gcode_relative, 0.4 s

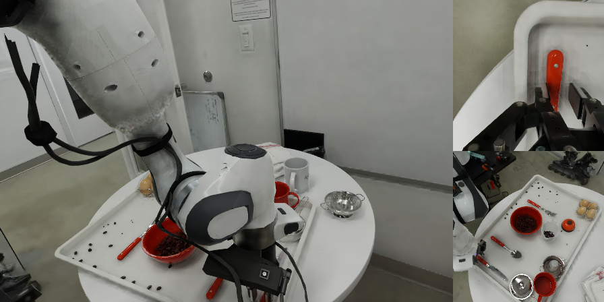R 474 -277 30, -2 1 -100, -14 99 1, 24. Camera 120 -516 576, 72 55 -43, 54 -83 -14

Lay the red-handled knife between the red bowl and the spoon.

G91 G1 X0.3 Y-0.2 Z0.4 A0.0 B0.0 C0.0 S25.0
